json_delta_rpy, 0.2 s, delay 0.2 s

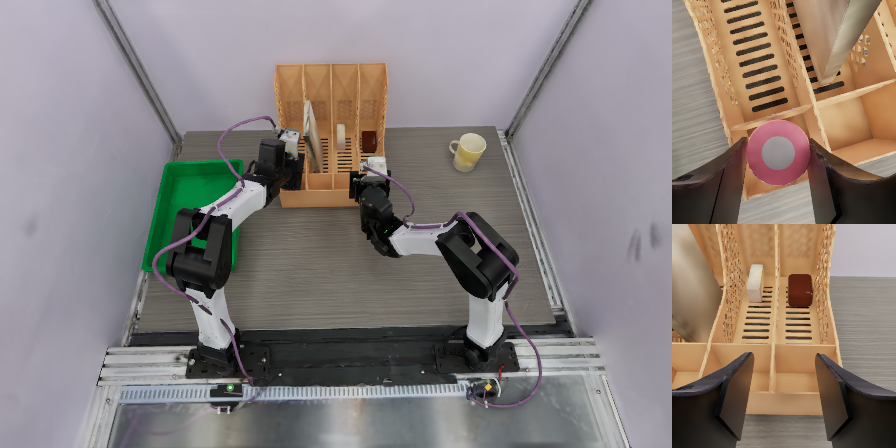R 456 -55 160, 100 0 -5, 0 -100 2, 52. L 496 159 117, 77 -23 -60, -28 -96 0, 44. Camera -168 37 972, 50 0 -86, -2 -100 -1

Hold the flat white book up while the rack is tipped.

{"right": {"grip": 0.58}, "left": {"position": {"x": 1.0, "y": 0.0, "z": 25.0}, "rotation": {"roll": -0.1, "pitch": -0.3, "yaw": 0.0}, "grip": 0.00}}
